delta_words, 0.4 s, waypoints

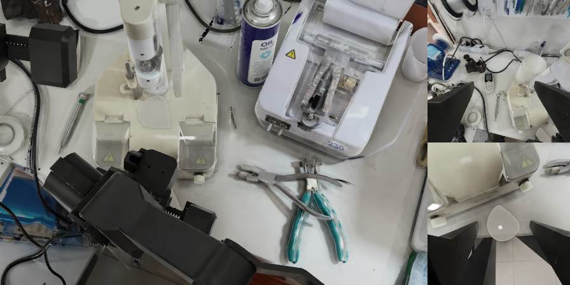R -80 789 216, 18 91 37, 92 -2 -39, 74. L -227 526 356, 14 63 76, 99 -2 -17, 86. Camera 823, 0 93 37, 100 0 0

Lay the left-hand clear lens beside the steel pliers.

R down 21 tipaway 0 close 2
